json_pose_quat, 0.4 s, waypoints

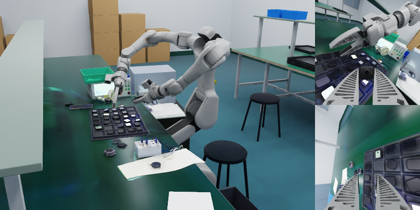R 582 -73 143, 37 70 -61, -3 -65 -76, 50. L 440 -59 157, 39 -81 -44, -76 -55 34, 40. Camera 953 1751 806, -32 -88 -34, -94 34 0
{"right": {"position": [0.582, -0.073, 0.143], "rotation": [0.409, -0.892, 0.095, -0.167], "gripper": 0.050}, "left": {"position": [0.440, -0.059, 0.157], "rotation": [0.363, 0.791, -0.306, 0.386], "gripper": 0.040}}

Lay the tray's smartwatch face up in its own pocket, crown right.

{"right": {"position": [0.520, -0.101, 0.167], "rotation": [0.564, -0.809, 0.154, -0.059], "gripper": 0.051}, "left": {"position": [0.458, -0.048, 0.180], "rotation": [0.465, 0.691, -0.275, 0.479], "gripper": 0.027}}
